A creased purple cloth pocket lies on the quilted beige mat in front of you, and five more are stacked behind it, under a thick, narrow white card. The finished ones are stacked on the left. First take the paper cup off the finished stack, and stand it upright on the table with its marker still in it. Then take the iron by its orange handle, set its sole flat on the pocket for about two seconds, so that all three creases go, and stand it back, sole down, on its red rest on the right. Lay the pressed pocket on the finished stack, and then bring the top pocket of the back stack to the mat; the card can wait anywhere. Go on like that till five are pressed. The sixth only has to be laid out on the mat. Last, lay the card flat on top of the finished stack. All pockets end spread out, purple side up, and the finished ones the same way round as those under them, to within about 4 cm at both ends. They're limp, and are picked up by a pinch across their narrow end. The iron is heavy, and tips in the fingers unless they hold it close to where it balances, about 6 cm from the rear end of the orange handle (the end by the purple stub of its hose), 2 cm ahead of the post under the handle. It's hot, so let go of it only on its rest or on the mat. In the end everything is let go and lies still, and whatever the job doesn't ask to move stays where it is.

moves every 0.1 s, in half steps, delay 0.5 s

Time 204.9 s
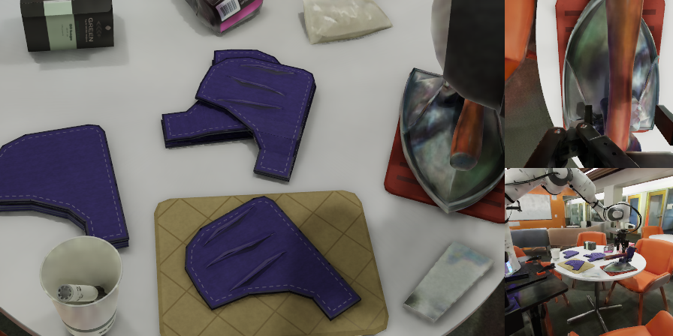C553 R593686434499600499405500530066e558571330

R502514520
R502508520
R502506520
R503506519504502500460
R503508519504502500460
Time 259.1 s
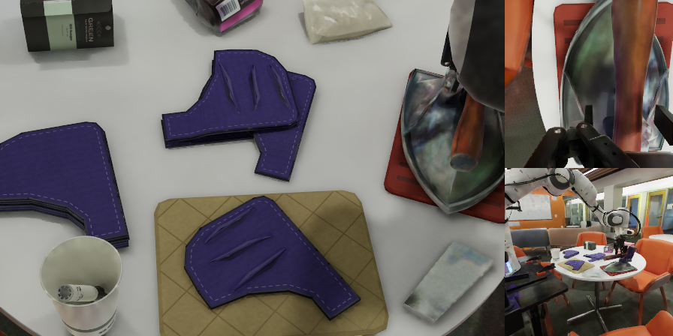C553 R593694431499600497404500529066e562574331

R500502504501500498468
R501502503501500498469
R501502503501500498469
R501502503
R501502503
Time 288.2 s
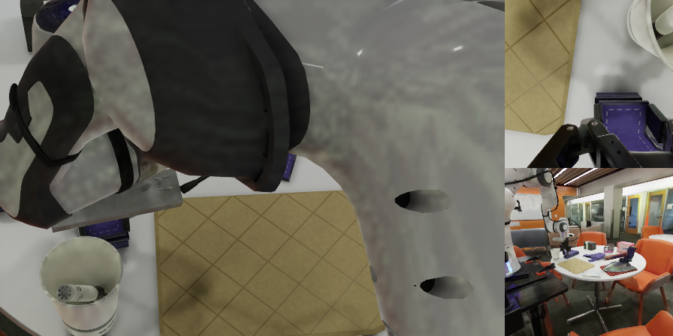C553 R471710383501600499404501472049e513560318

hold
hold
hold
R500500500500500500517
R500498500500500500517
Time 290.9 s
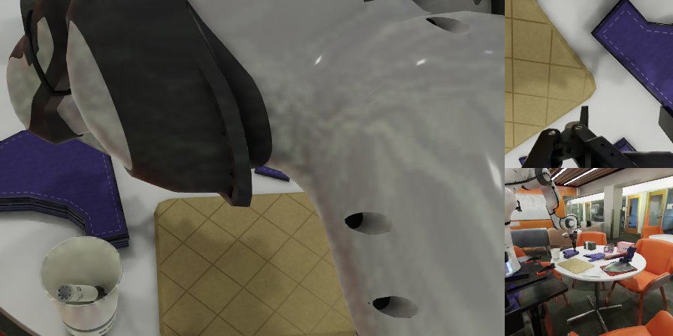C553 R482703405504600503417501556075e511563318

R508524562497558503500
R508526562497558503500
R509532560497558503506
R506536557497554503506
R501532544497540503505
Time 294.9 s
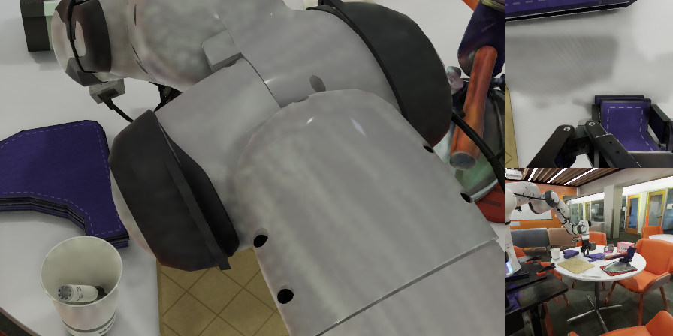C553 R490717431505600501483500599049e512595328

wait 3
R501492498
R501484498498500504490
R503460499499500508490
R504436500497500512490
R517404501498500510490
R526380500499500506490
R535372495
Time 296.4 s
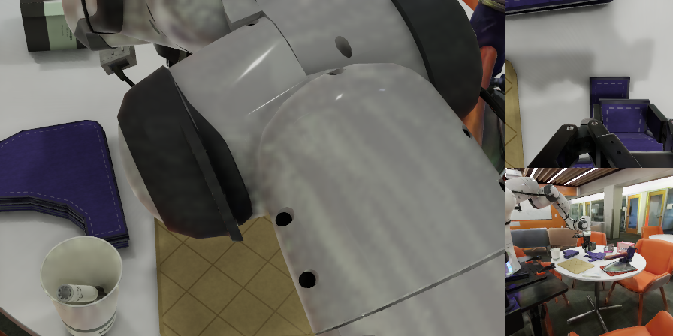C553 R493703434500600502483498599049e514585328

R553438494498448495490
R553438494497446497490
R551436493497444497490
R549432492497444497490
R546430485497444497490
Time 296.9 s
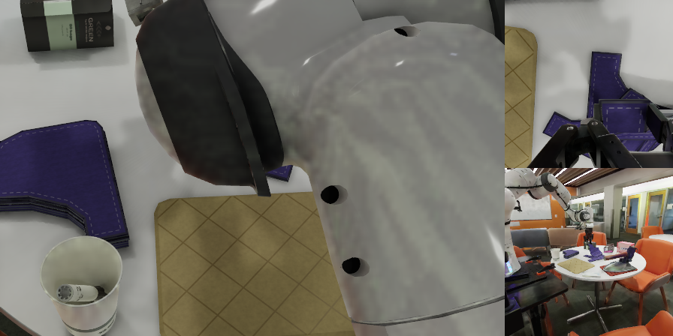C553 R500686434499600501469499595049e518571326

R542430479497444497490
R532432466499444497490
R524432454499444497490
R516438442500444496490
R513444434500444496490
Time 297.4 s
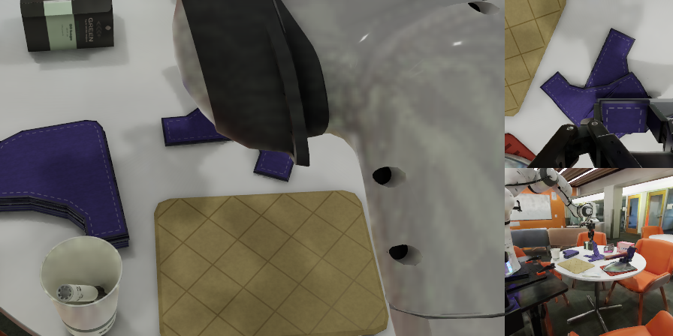C553 R508676435499600501438499579049e523563324

R512456427500444496490
R514468426502444496490
R516488426503444497490
R517504429503446497490
R517520433503446497490
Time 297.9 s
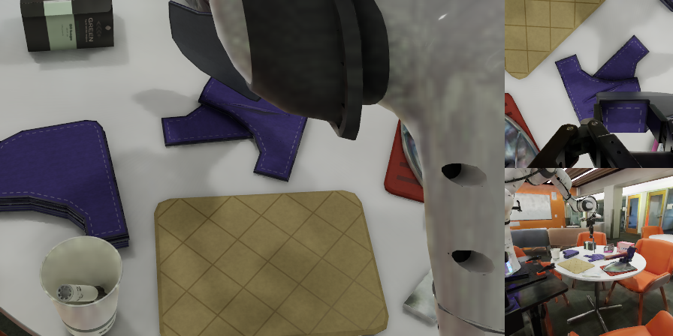C553 R511666429498600499415499552049e527553319

R517528440506446496490
R521534446506444496490
R526536450505444498490
R531536452505444498490
R536534457505446498490
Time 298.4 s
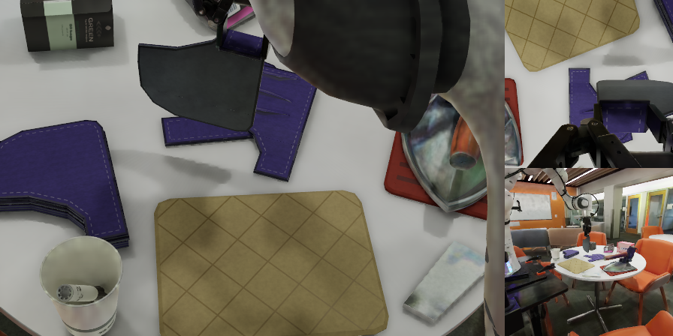C553 R511665415498600497402499519049e530544313

R540532458505446498490
R541528459505446498490
R542528462505444498490
R544526462505444498490
R547528461505452498490
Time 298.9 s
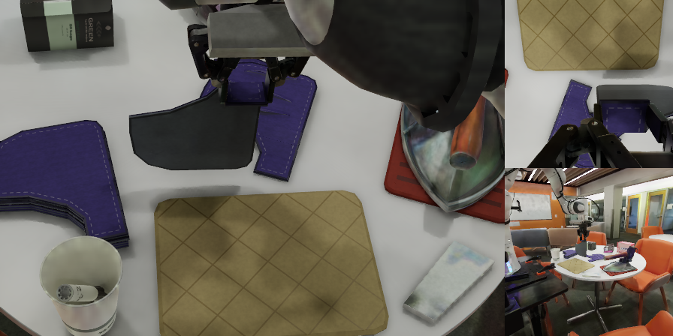C553 R513674404499600498401498483049e533541310

R547530461505460498490
R550536454505474498490
R552540450505486498490
R546532459505494498490
R547534457505496498490
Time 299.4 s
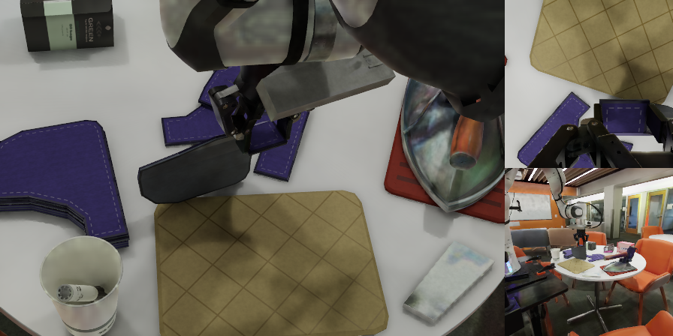C553 R519682395499600497413498451049e536539310

R548536458505498498490
R547534461505498498490
R549542460505498498490
R550548458505498498490
R543542470
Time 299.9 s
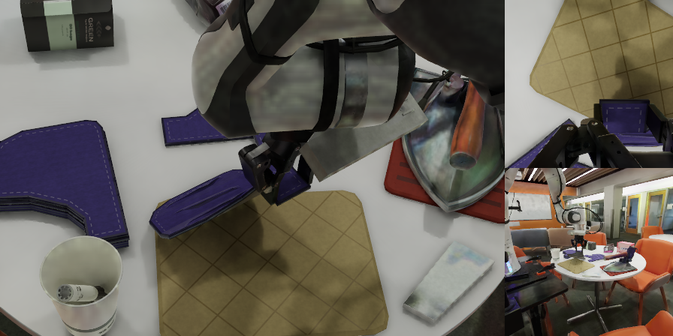C553 R526690385499600497418498442049e539539310

R542552472
R541556474
R534546486
R535546489
R534544493
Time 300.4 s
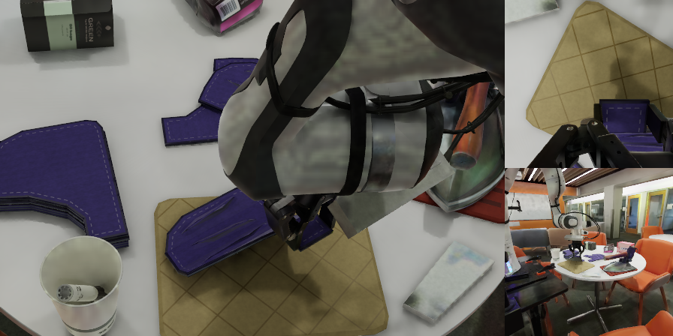C553 R534699373500600498419498441049e542540311

R533542494
R529536499
R525532502
R523530508
R520526509
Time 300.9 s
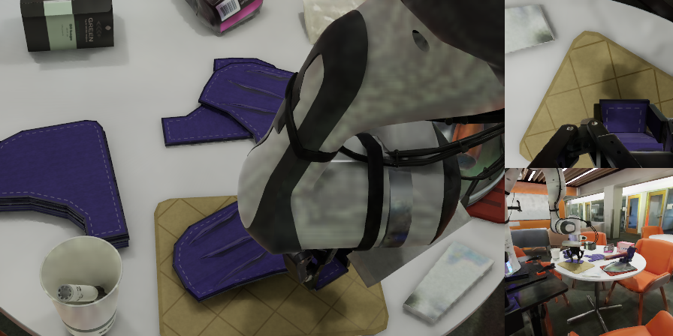C553 R538706366500600498419498441049e544543314

R520526509
R519522510
R521522513
R521522513
R521522513
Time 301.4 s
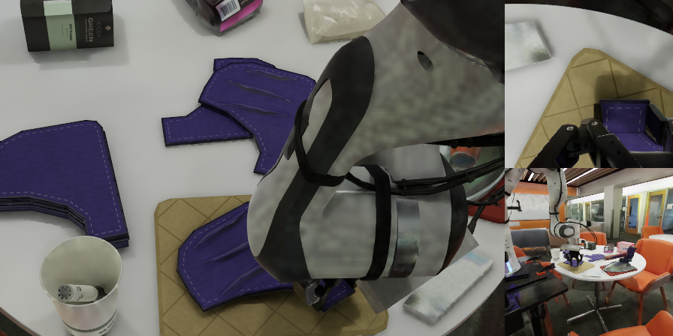C553 R541712363499600498419498441049e545546317

R519518517
R518514519
R517510520
R517508520
R517508520
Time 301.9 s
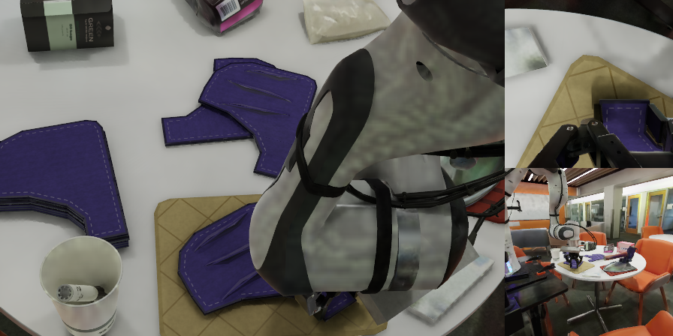C553 R541714362499600498419498441049e545548318

R516508520
R511508515
R504506510
R499504506
hold
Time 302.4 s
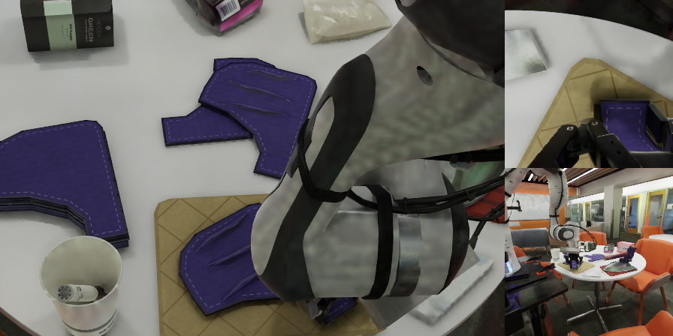C553 R542715362500600499419499441049e545549319

hold
R496498498
R496498498
R496498498
R497498497
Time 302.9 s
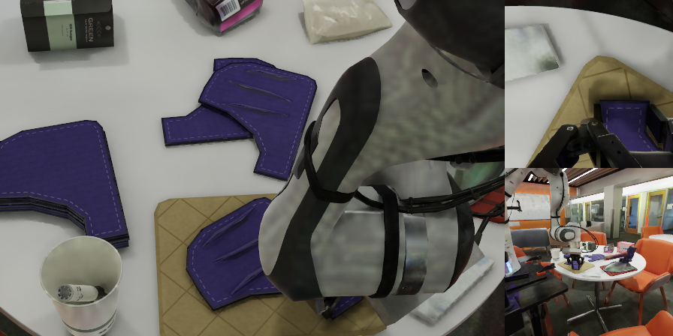C553 R544716364500600500420500440049e546550320

R497498497
R497498497
R497498497
hold
R499498497500500500517
R499496497500500500517
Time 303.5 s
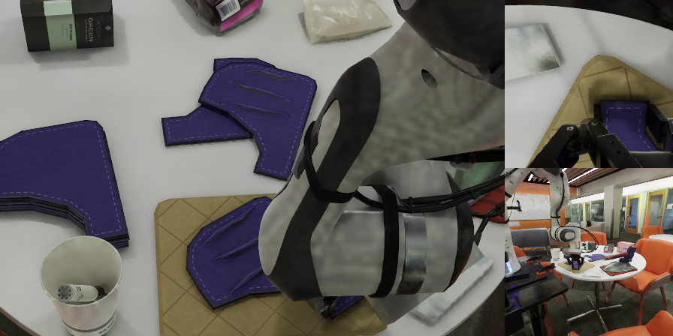C553 R544716364500600500419500441049e546551320

R501496498500500500517
R501496498500500500511
R501488498500502500500
R501480498500504500500
R503458499500510500500
R502436501500516500500
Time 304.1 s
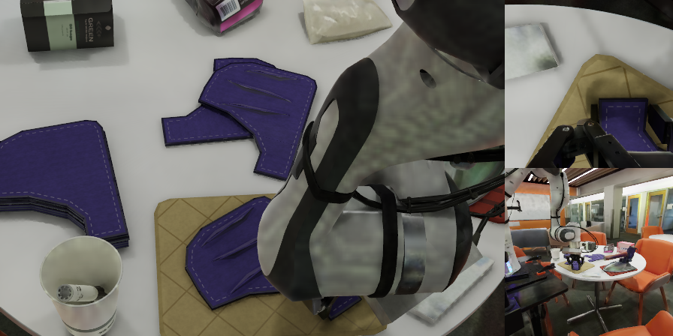C553 R543716364500600500419500441065e546550320

R512416512500520500500
R523402523497524501500
R541398541496530500500
R555396556496534500500
R564400570495536502500
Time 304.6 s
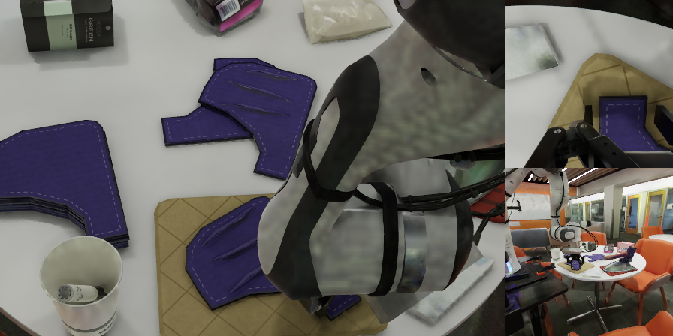C553 R543714365500600501417501444066e546548318

R566404580497536503500
R566412585497536503500
R567416587496536505500
R560432584494534504500
R557444581494532504500
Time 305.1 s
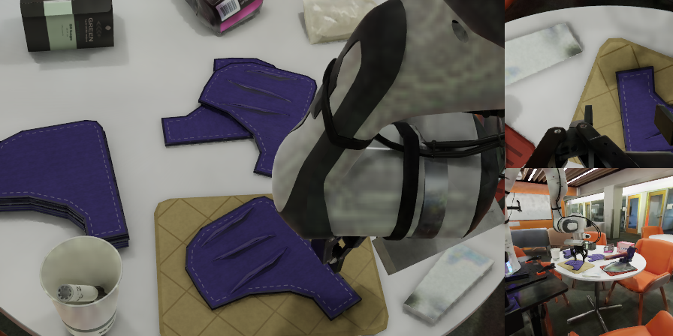C553 R550698374501600502409502459066e547540311

R548458572496528505500
R548472572496526505500
R550484576496526505500
R550494576494524504500
R553504581494526504500
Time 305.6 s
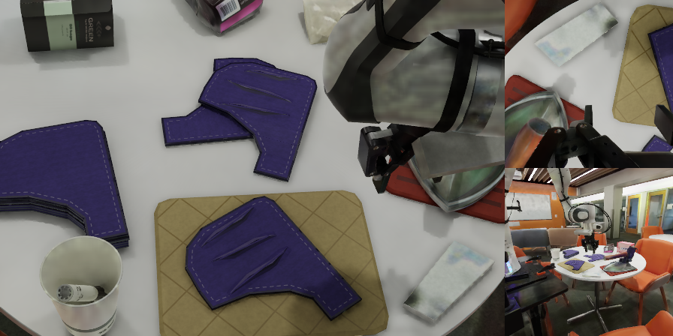C553 R561684388502600502403502477066e549536307

R555510586496526505500
R551514585495524507500
R553522585495524507500
R554528588495526507500
R553530585496524505500
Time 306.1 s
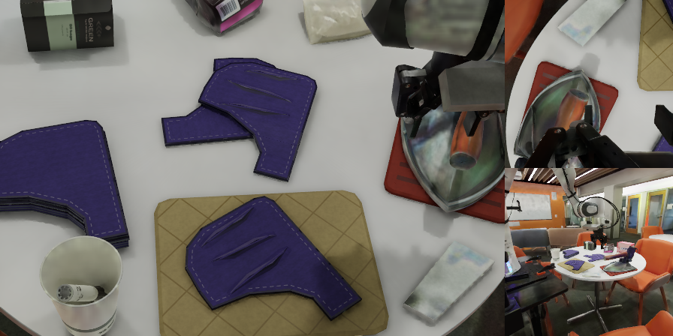C553 R571676402502600502400502494066e552539310

R550534586496524505500
R546536580496522505500
R542536574495520507500
R533532562495516507500
R528528553497514507500
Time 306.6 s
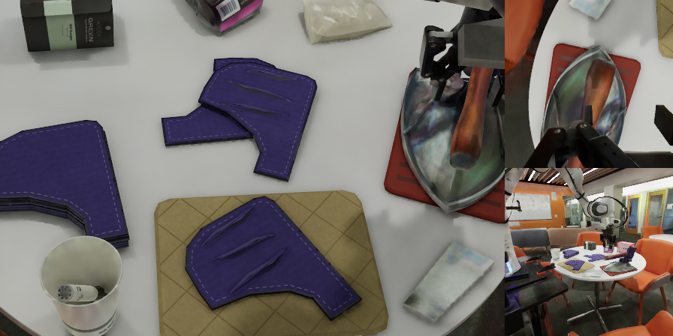C553 R581677415502600502401502510066e554547317

R522524546498512506500
R519522538498510506500
R516518533498508506500
R514518528497508507500
R512516523497506507500
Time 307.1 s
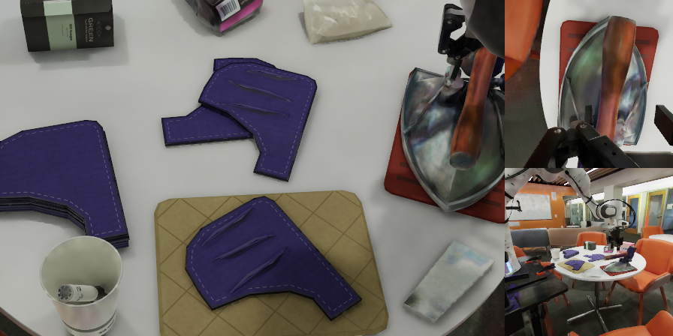C553 R589681426503600501402502521066e557558324

R512516523497506507500
R512516523497506507500
R511516520497506507500
R506516516498504506500
R504514510496502505500
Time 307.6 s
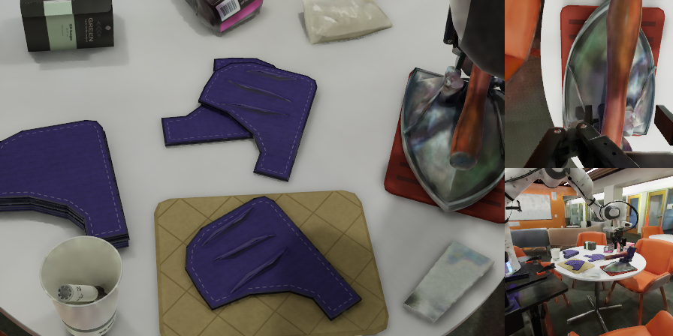C553 R591682431503600501403502526066e558563327

R501512507496502505500
R500510504495502507500
R500510504498502506500
R502510505
R503508503
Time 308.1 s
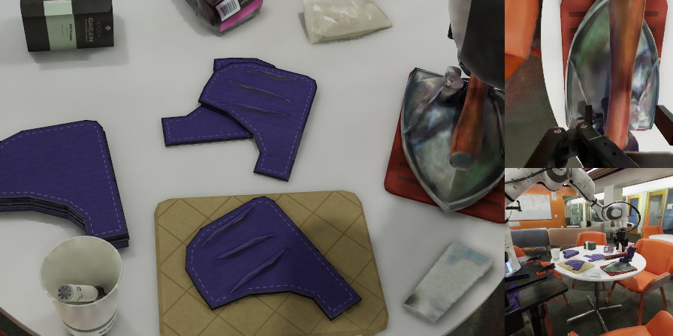C553 R593683433503600501404502528066e560567328

R502504501
hold
hold
R498496499
hold
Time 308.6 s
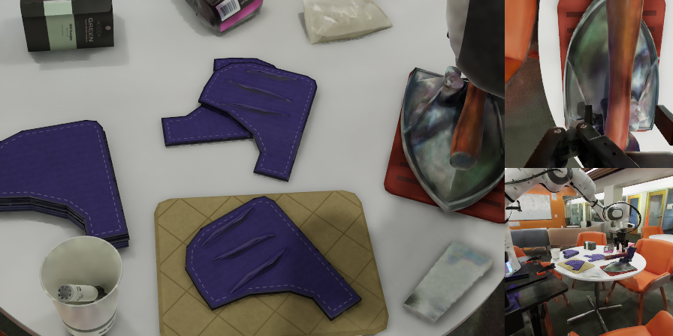C553 R593684434501600500405501530066e560569329

hold
hold
hold
hold
hold
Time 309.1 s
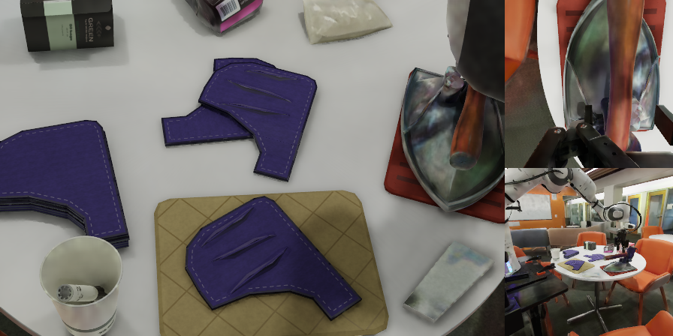C553 R593684434500600500404500529066e560570330

R499504497
R498508499
R500524500499504502500
R499540502499506502500
R501554503500506500500
R501562507
R503552512
R503542519503504497500
R503526519505504498500
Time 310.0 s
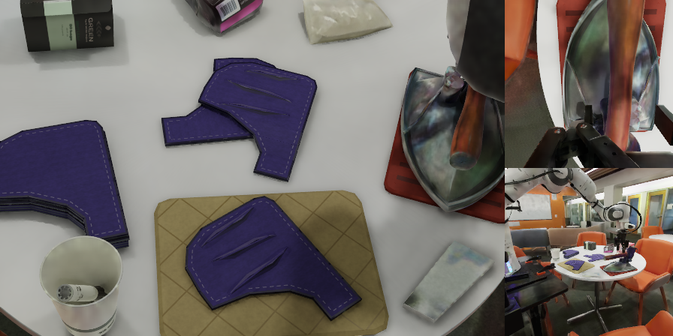C553 R593686434500600500404500530066e560571330

R502514520505504498500
R503508519505504498500
R503506519505504498500
R504508517505504498460
R503508514505504498460
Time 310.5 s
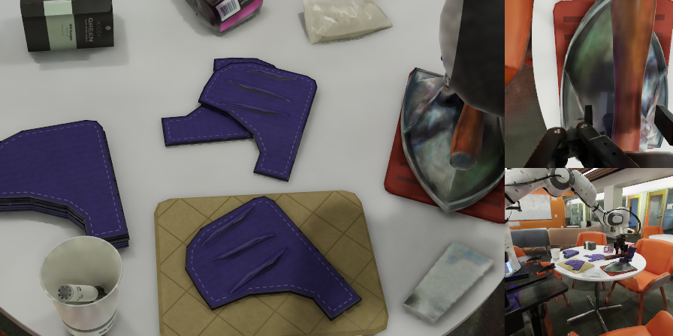C553 R593694432499600497405500530066e561574331

R503510512503504499460
R501508509503504499460
R499504506502504501460
R500502504500502500467
R501500503500502500469
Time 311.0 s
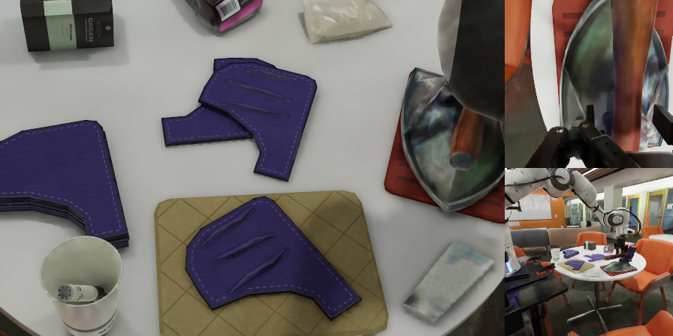C553 R593694433500600499405500530053e561575331

R501500503500502500469
R501500503501502498469
hold
hold
hold
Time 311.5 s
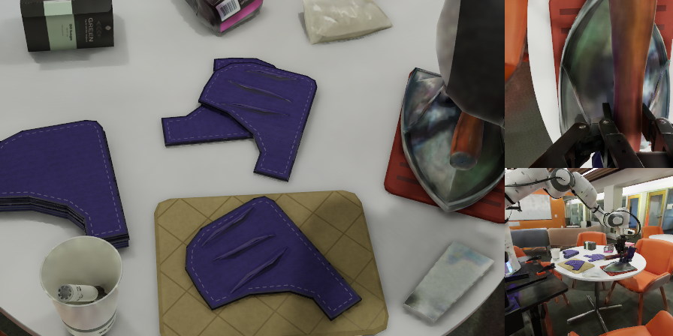C553 R593695434500600499405500531031e561576332

hold
R503494508
R503488512503500499490
R507468525507500499490
R510448537510498498490
R510424539512498497490
R509398536512496497490
R496384520510496498490
R480372500505496498490
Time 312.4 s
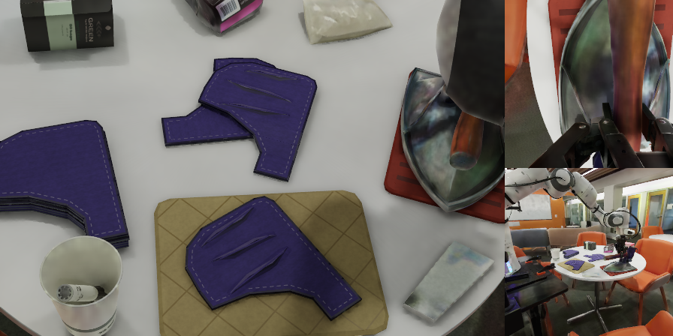C553 R593695434500600499405500532031e561576332

R456380475
R434390450
R435402442
R428412428500494500490
R428416419500494500490
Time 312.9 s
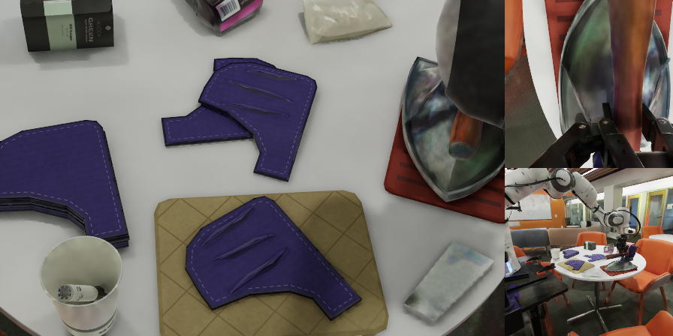C553 R594692438501600504406499534031e560575331

R429418418500494500490
R425416412
R421414410
R425412412
R423412411
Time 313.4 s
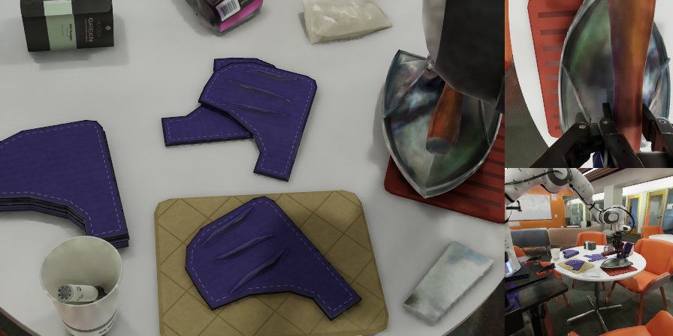C553 R583689434501600504406499533031e555567329

R424414409502494501490
R427414410502494501490
R427416410502494501490
R427416410
R430418414
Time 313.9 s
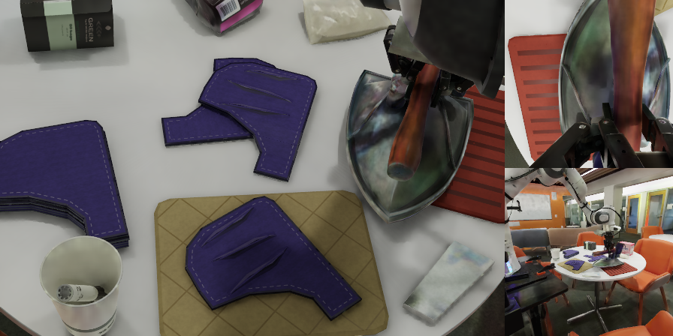C553 R568689424501600503406500533031e549558325

R428418413
R428418413
R432418415
R430420414504494502490
R431420412504494502490
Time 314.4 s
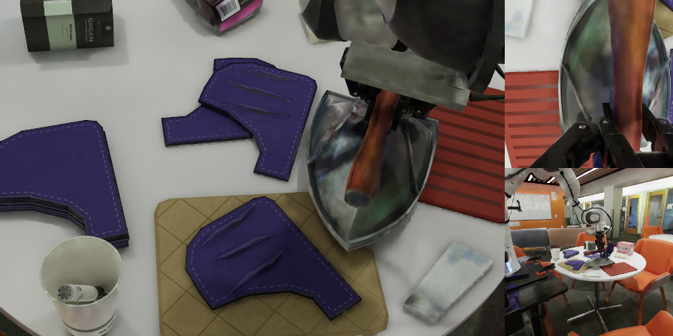C553 R554689413500600502405500532031e543550320

R434420415504494502490
R432422415
R432422415
R435424418
R434424415
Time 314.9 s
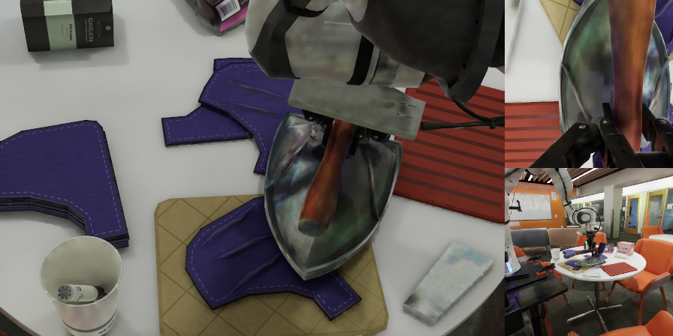C553 R540690402501600502405500531031e538545315

R434426415503496503490
R447424425503496503490
R456436434503496503490
R464448441506496502490
R478466454506496502490
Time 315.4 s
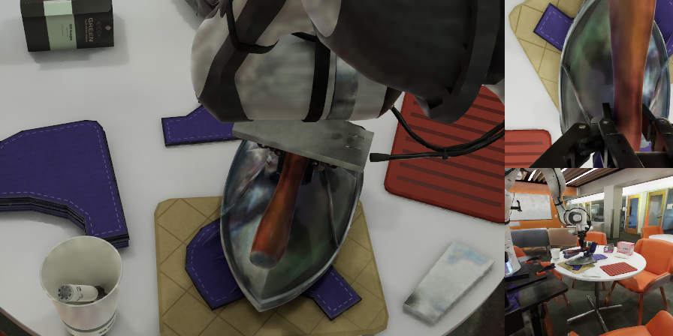C553 R525690391501600502405500531031e533541310

R490476463
R500476474
R505480483502498501490
R507478488
R508482486500498500490
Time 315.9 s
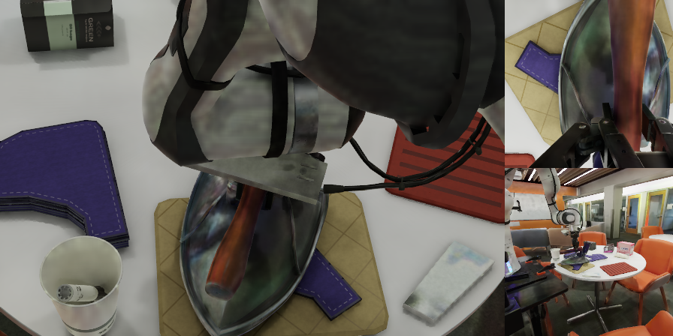C553 R515691382500600502405499530031e529539307

R508488486
R509494484497498501490
R509496484
R509502484
R509508484496498500490
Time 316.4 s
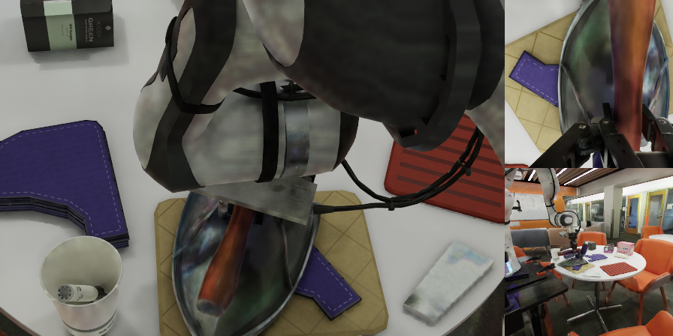C553 R514694380500600502405499530031e528540308

R509512484
R509512484
R509512484
R509512484
R509510484
R509512484
R509512484
R509510484
R509510484
R509510484
R509510484
R509512484
R509510484
R509510484
R507506490
R504502495
R501488509500498500490
R494474524502498501490
R495452526
R494432530
R508414532
R522398531
R548394540
R569396547
R559402534504494502490
R568410535504494502490
R569414538504494502490
R566418539504494502490
